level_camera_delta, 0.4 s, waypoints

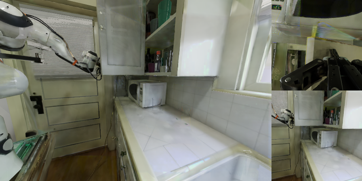R -189 -25 948, 83 42 37, -42 4 91, 0. Camera 353, 0 19 98, 100 -1 0

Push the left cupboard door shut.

R621487494504513500500
